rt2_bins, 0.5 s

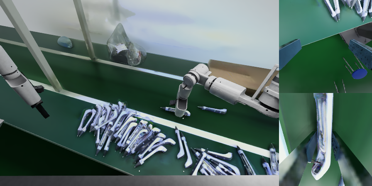R 559 -246 20, 19 -7 -98, 95 -25 20, 25. L 411 430 237, -6 -3 -100, -63 -78 6, 94. Base. Camera 59 -1 709, 69 -1 -72, 0 -100 1

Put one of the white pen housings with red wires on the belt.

0 128 128 127 128 128 128 153 128 128 128 128 128 128 0 128 128 128
